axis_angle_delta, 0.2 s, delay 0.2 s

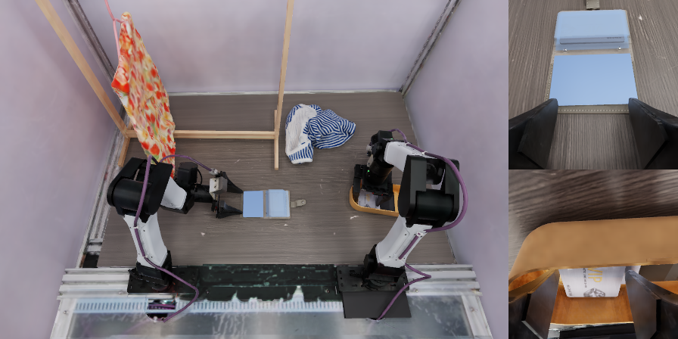R 253 -339 18, -1 -3 -100, -22 -98 3, 66. L 249 86 29, 0 -98 -19, -100 0 0, 71. Camera -169 20 968, 50 1 -87, -1 -100 -2

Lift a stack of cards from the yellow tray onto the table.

right position: 0.2 0.1 -0.2; rotation: 0.70 -0.71 0.00 0.7; gripper: 4.4
left position: 0.0 0.0 0.0; gripper: 7.0
